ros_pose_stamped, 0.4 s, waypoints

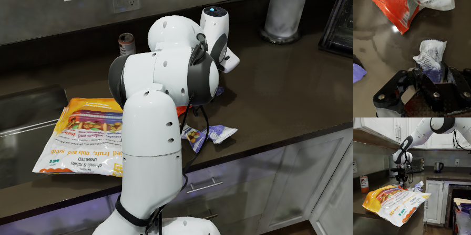R 645 -230 18, 0 0 -100, 100 -7 0, 42. Camera -316 -5 1047, 64 -7 -76, -12 -99 0
pose: {position: {x: 0.6448, y: -0.2301, z: 0.0181}, orientation: {x: 0.731, y: 0.683, z: -0.003, w: 0.000}}
gripper: {position: 0.0416}

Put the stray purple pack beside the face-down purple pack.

pose: {position: {x: 0.6443, y: -0.2284, z: 0.1019}, orientation: {x: 0.729, y: 0.682, z: 0.046, w: 0.031}}
gripper: {position: 0.0013}
